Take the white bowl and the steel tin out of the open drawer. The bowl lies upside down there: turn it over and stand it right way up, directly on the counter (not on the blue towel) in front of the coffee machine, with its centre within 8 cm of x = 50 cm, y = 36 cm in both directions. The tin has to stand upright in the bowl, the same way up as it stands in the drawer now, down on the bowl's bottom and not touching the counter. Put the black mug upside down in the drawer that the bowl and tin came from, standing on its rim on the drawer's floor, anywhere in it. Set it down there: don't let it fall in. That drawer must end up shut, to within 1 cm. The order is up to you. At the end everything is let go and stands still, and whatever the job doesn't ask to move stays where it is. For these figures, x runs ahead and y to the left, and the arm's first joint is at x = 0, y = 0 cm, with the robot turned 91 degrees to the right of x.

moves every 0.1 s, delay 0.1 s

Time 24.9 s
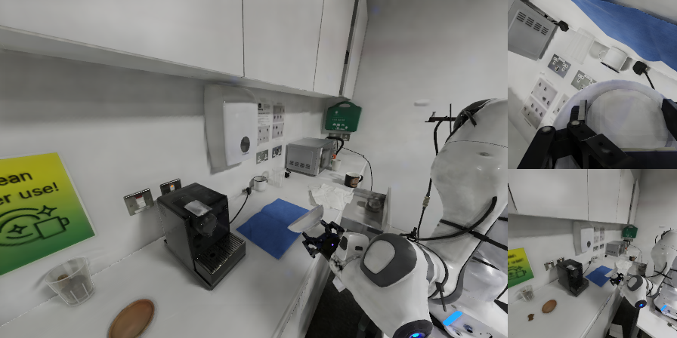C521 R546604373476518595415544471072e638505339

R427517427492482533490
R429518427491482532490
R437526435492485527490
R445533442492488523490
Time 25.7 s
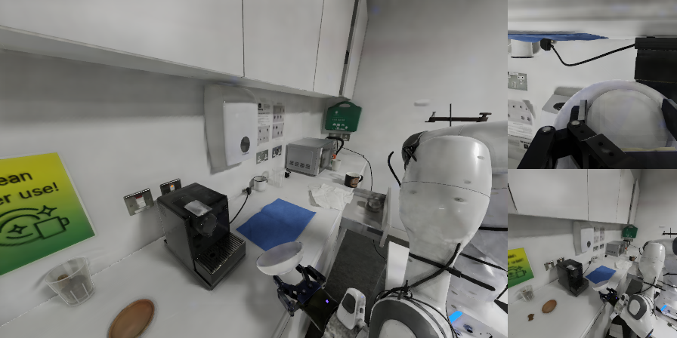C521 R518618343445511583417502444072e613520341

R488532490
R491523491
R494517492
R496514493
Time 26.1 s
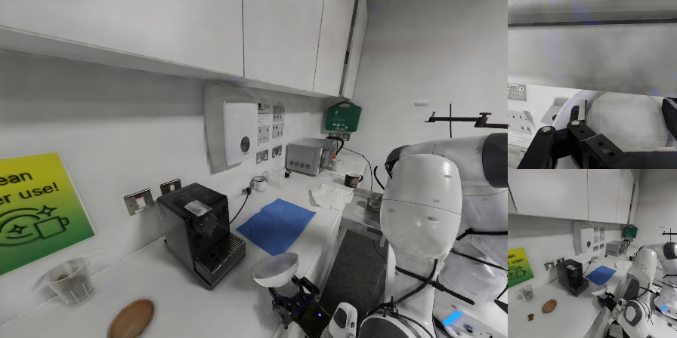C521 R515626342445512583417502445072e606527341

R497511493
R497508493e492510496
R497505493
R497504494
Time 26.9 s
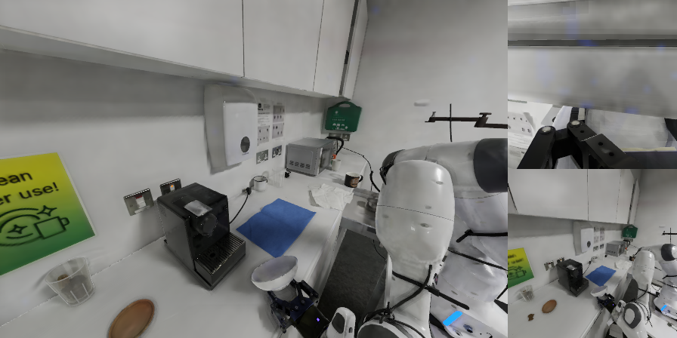C521 R515629341445511583417500445072e604529340

R499502498
hold
hold
R500501502
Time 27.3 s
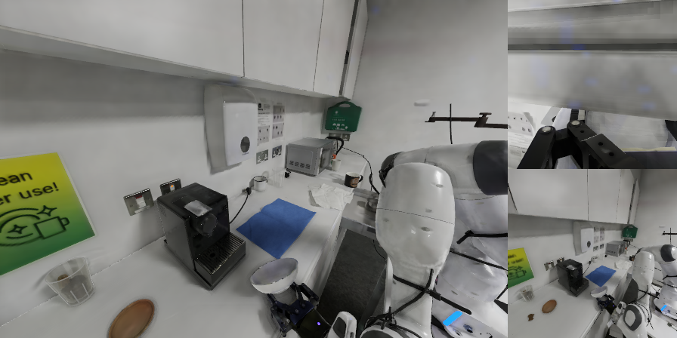C521 R515629340445510583417500445072e603530340

hold
hold
hold
hold
R501501500500500500516
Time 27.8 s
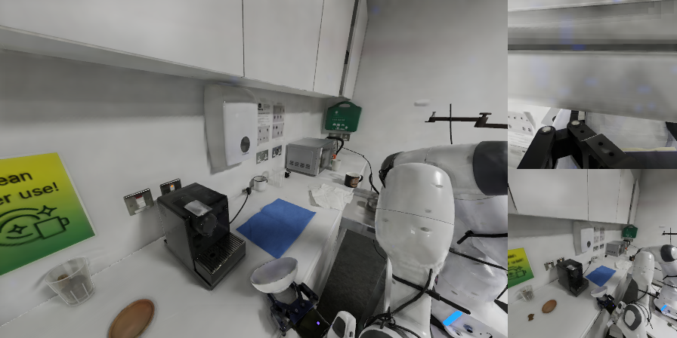C521 R515629340445510583416500445072e603530340

R501501500500500500516
R501501500500500500516
R501500500500500500511
hold
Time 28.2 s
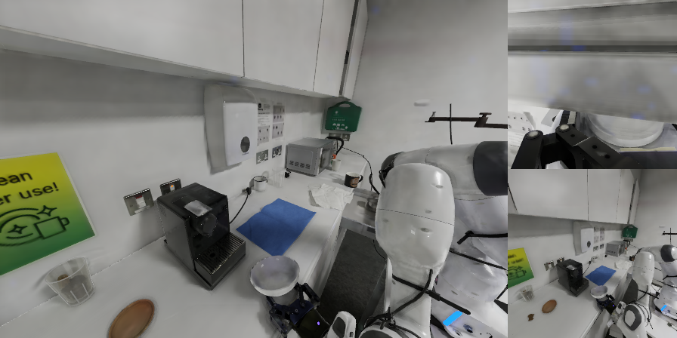C521 R515629340445510583417500445088e603530340

hold
hold
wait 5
R505499494
R509498487
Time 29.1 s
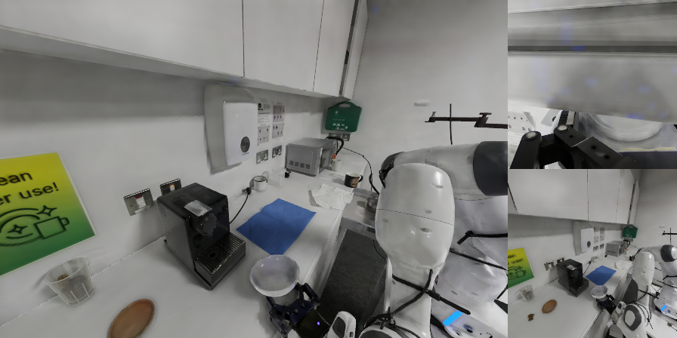C521 R515629340445510583417500445088e603530339

R513497481
R517497478
R520494477
R523492478
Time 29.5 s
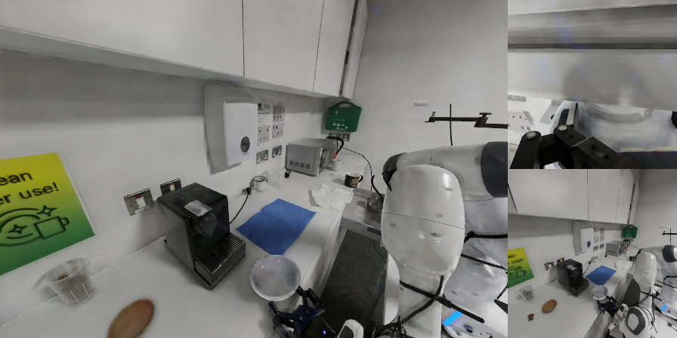C521 R517628334444510582417500444088e604530337

R532484477500502498500
R540477477500503497500
R556474496500509488500
R568474517499514479500
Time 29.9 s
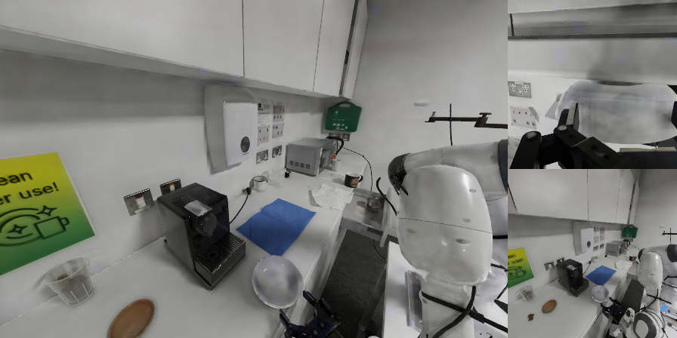C521 R527625327448512584415502447088e607526335

R577478539499518471500
R580481553498520466500
R580486561496521463500
R579490564495522462500
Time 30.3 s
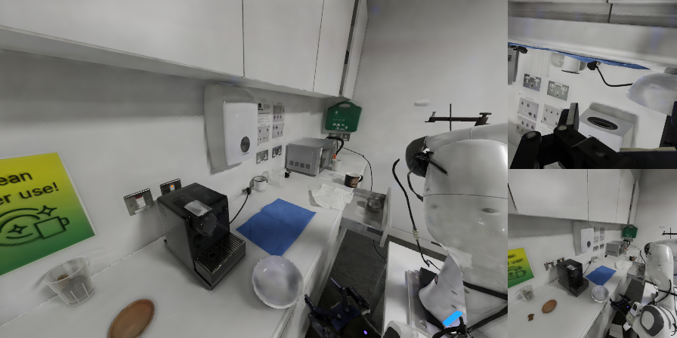C521 R549620339473524593410527467088e617517338

R577493565492522462500
R575495564490523462500
R573497564486524464500
R572498564483524465500e546479498
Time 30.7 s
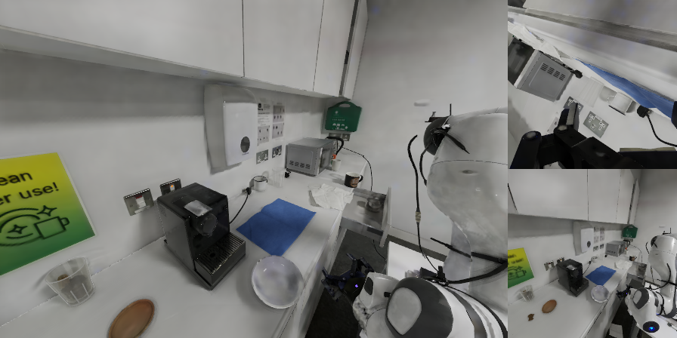C521 R571619359510534594420558487088e630509342

R571499564479524467460
R570499564477524470460
R570500563474523474460
R569501563471523477469
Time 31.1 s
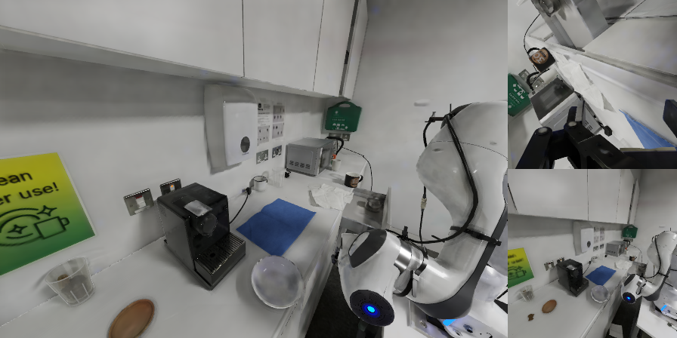C521 R592619379546541579440580494067e639504344

R570501562469521481478
R569501561468520485488
R569501559467518490500
R569501558466517494500
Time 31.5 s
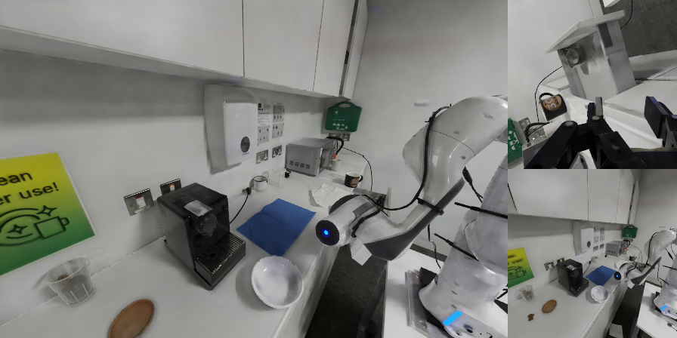C521 R612619400571548552453587483045e646502346

R569501557466514499500
R568502556466512503500
R568502556467510508500
R566503556469508511500
